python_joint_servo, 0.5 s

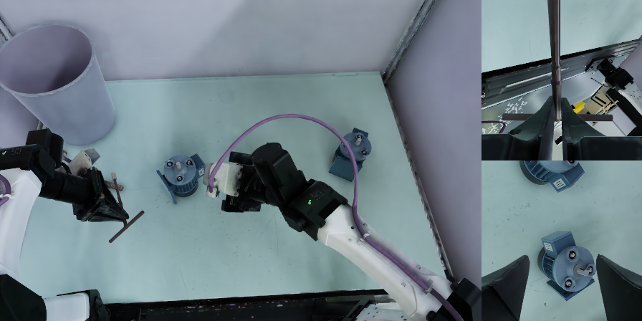R joints 43 82 70 -27 -11 -45, 290 -17 219, 43 66 -62, 87 -11 48, 67. L joints 12 80 69 -81 36 -15, 206 239 191, 11 -59 -80, 42 -70 58, 7. Camera -41 -21 926, 47 0 -88, 4 -100 2
right.servo_j([0.757, 1.423, 1.216, -0.478, -0.188, -0.792])
right.gripper.move(0.067)
left.servo_j([0.201, 1.398, 1.208, -1.410, 0.629, -0.262])
left.gripper.move(0.007)

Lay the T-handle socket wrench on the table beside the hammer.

right.servo_j([0.697, 1.724, 1.562, -0.842, -0.244, -0.961])
right.gripper.move(0.068)
left.servo_j([0.380, 1.493, 1.205, -1.395, 0.361, 0.085])
left.gripper.move(0.000)
